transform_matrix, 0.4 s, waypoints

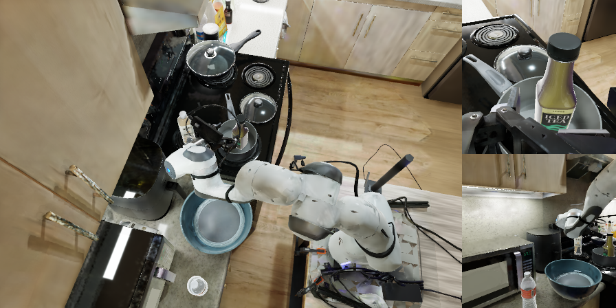R 563 -330 212, -45 -80 -39, -88 47 3, 88. Camera 425 314 1290, 9 -44 -89, -98 -19 -1
matrix: -0.163 -0.880 -0.445 0.563 -0.360 0.473 -0.804 -0.330 0.919 0.029 -0.394 0.212; gripper: 0.088

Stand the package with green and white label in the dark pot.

matrix: -0.165 -0.881 -0.443 0.561 -0.360 0.472 -0.805 -0.328 0.918 0.027 -0.395 0.214
